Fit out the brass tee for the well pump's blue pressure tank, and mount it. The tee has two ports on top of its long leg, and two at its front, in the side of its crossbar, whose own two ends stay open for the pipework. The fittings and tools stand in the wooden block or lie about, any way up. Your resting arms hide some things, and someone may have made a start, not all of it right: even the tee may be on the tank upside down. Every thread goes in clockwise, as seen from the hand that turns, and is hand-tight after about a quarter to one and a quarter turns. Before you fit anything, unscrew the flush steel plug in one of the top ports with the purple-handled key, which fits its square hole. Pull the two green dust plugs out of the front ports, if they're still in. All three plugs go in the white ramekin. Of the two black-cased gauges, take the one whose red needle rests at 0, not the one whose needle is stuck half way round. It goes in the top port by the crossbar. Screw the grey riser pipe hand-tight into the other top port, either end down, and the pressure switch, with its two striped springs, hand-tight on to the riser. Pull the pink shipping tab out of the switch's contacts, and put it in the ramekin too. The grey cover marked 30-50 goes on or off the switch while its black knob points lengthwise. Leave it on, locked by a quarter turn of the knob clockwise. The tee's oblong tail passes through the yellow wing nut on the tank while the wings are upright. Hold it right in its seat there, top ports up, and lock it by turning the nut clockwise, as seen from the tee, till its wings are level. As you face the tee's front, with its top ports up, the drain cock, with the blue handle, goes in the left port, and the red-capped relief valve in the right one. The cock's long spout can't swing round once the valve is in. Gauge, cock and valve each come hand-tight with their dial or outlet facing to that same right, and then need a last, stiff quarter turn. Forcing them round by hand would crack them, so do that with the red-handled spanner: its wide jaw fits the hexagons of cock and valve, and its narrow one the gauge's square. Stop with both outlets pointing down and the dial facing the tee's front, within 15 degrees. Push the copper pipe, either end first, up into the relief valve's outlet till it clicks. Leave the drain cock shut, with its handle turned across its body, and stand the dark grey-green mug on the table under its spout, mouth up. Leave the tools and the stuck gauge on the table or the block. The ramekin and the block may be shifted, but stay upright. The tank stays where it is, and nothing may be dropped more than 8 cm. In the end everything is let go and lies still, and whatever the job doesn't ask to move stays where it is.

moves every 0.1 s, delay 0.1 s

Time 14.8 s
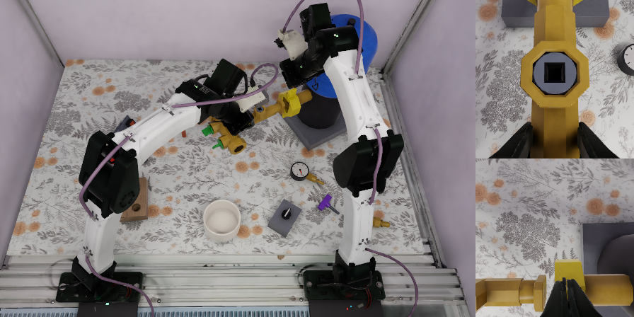C560 R537678415475587542585500552000 L513698395552579531551500414028

L500505499
L500504499
L499502499
hold
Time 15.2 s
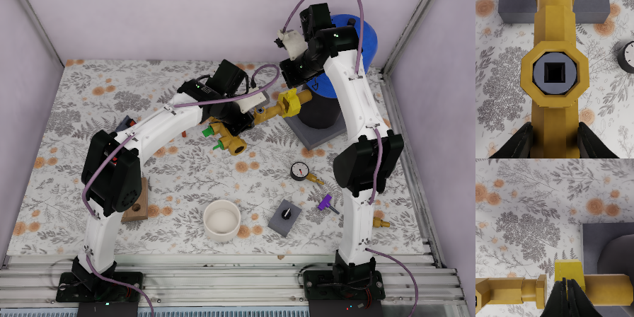C560 R537678415475587542585500552000 L513699394551581530551499414028

hold
L499499502
L499499502
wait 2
L500500501
L501500501
L502500502
L503500502
L504501502
L504502502
